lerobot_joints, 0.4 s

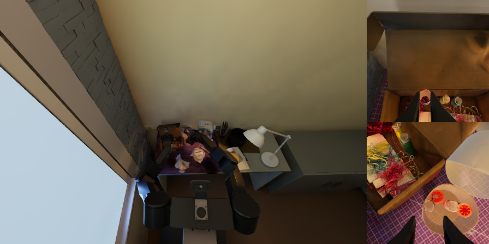R joints -58 3 58 -47 -47 23 53, 596 62 86, 28 48 -83, 86 -52 -1, 31. L joints 39 -25 -40 84 30 42 -55, 608 244 144, 77 14 -62, 18 -98 0, 12. Camera -95 61 1216, 63 3 -78, 3 -100 -2
{"right_j1.pos": -58.2, "right_j2.pos": 3.2, "right_j3.pos": 58.5, "right_j4.pos": -47.0, "right_j5.pos": -47.0, "right_j6.pos": 23.3, "right_j7.pos": 53.1, "right_grip.pos": 31, "left_j1.pos": 39.3, "left_j2.pos": -24.7, "left_j3.pos": -39.6, "left_j4.pos": 84.0, "left_j5.pos": 30.4, "left_j6.pos": 42.3, "left_j7.pos": -55.1, "left_grip.pos": 12}

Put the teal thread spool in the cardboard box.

{"right_j1.pos": -59.1, "right_j2.pos": 0.8, "right_j3.pos": 59.3, "right_j4.pos": -42.1, "right_j5.pos": -46.1, "right_j6.pos": 24.5, "right_j7.pos": 50.9, "right_grip.pos": 24, "left_j1.pos": 37.4, "left_j2.pos": -23.2, "left_j3.pos": -39.7, "left_j4.pos": 81.0, "left_j5.pos": 31.5, "left_j6.pos": 41.5, "left_j7.pos": -50.0, "left_grip.pos": 8}
